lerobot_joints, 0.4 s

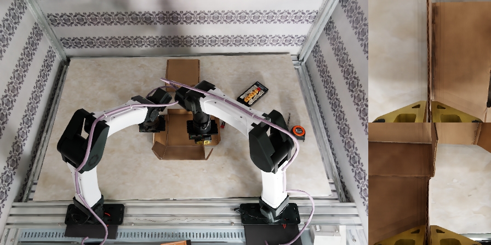R joints 42 111 93 -81 -3 39, 231 -76 117, -15 -6 -99, 4 -100 6, 1. L joints -31 108 71 -41 -10 -33, 331 116 42, 26 5 -96, 0 -100 -5, 1. Camera -179 -23 966, 50 1 -87, 0 -100 -2
{"right_j1.pos": 41.8, "right_j2.pos": 110.6, "right_j3.pos": 92.6, "right_j4.pos": -81.0, "right_j5.pos": -3.4, "right_j6.pos": 39.4, "right_grip.pos": 1, "left_j1.pos": -31.2, "left_j2.pos": 108.3, "left_j3.pos": 70.9, "left_j4.pos": -41.3, "left_j5.pos": -9.6, "left_j6.pos": -32.7, "left_grip.pos": 1}

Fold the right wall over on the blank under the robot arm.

{"right_j1.pos": 42.6, "right_j2.pos": 108.1, "right_j3.pos": 89.3, "right_j4.pos": -74.0, "right_j5.pos": 1.5, "right_j6.pos": 40.9, "right_grip.pos": 0, "left_j1.pos": -31.1, "left_j2.pos": 108.2, "left_j3.pos": 70.9, "left_j4.pos": -41.7, "left_j5.pos": -9.4, "left_j6.pos": -31.5, "left_grip.pos": 0}
